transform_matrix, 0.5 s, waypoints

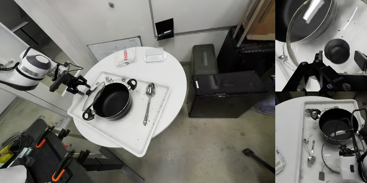R 466 165 123, 9 -44 -90, -80 51 -33, 66. Camera 391 -463 604, 35 49 -80, 52 -81 -26
matrix: -0.595 -0.798 0.090 0.466 -0.744 0.506 -0.436 0.165 0.303 -0.326 -0.895 0.123; gripper: 0.066

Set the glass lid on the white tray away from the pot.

matrix: -0.593 -0.800 0.086 0.467 -0.743 0.504 -0.440 0.160 0.309 -0.325 -0.894 0.107
